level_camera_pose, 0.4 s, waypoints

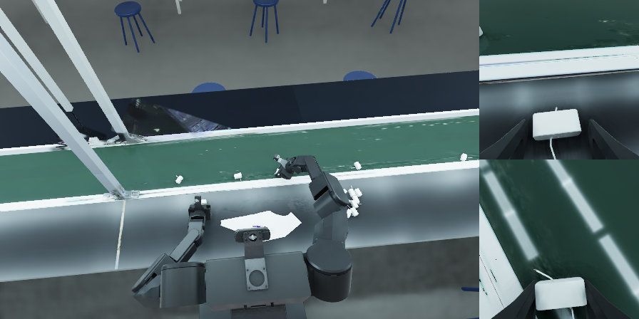R 174 1248 767, -52 82 24, 42 1 91, 39. L -220 1246 589, 1 49 87, 100 0 -1, 53. Camera 1263, -2 82 56, 100 3 0
R543812442448582524542501591039 L445812397501549587600500499053

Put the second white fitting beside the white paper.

R544810442448582524543501590028 L445810397500550587600500500078
